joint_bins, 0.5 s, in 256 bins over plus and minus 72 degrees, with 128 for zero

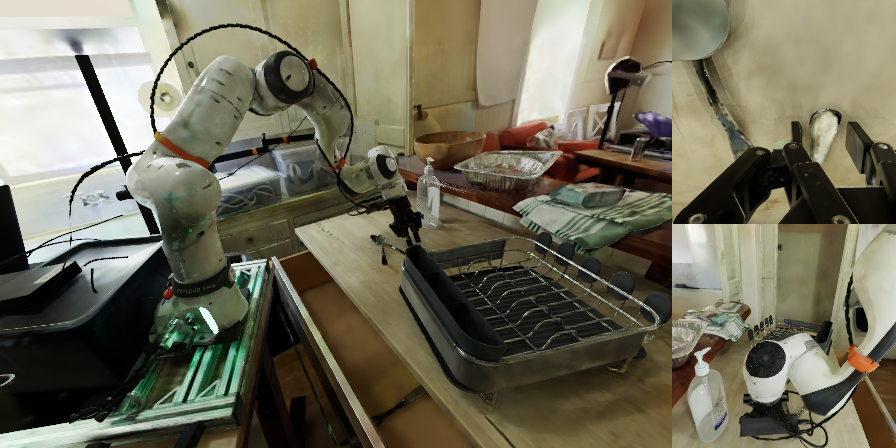R joints 45 47 -16 -100 -29 140 118, 592 265 13, 23 -41 -88, 87 49 0, 38. Camera 286 -556 514, 5 90 -43, 99 -10 -11

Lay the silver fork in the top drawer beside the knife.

128 128 128 129 128 128 128 0
